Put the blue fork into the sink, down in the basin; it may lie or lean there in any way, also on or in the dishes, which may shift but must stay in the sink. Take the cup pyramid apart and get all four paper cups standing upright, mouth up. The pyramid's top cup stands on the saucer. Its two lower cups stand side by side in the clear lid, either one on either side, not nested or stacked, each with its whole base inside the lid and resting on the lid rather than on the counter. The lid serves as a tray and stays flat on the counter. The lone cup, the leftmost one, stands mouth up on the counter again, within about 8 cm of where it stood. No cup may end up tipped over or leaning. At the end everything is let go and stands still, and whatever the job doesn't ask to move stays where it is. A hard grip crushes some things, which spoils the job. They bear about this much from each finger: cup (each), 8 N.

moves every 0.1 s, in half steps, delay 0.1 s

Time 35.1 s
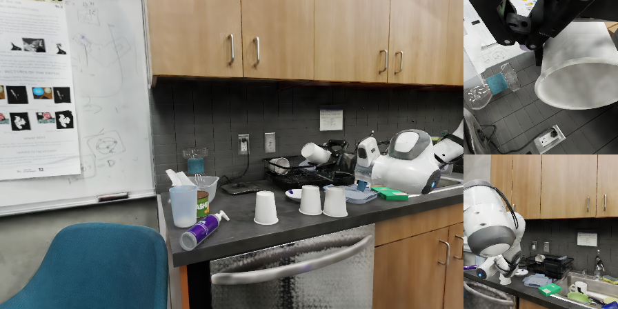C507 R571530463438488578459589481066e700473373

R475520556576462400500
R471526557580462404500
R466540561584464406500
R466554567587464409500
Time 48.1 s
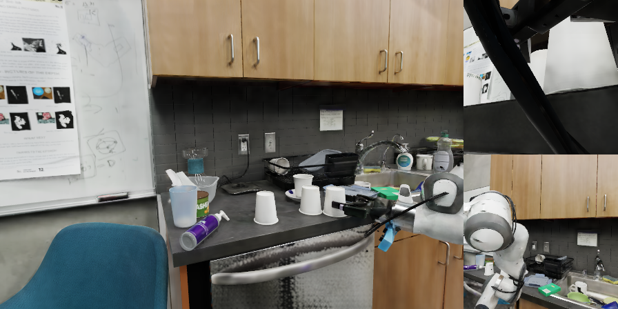C507 R584567446425494566434501425089e698475378

R486508521
R489508515
R492508512
R492508512500500500477
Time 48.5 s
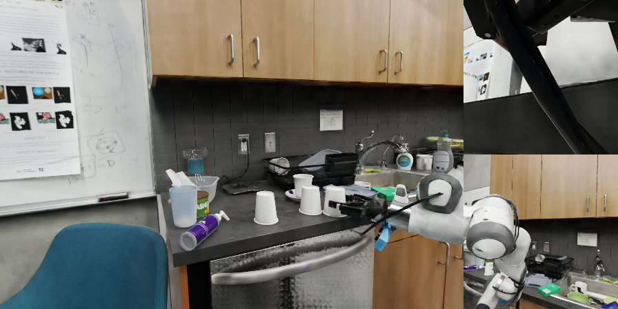C507 R582567447426493566433500425089e700478379

R494508511500500500477
R493508510500500500480
R493506507500500500489
R494506503
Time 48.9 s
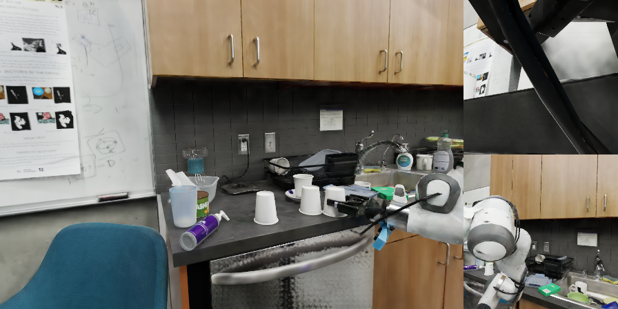C507 R582567449426493567433500426067e700479379

R497506500
R501506499
R504504499
R504504499
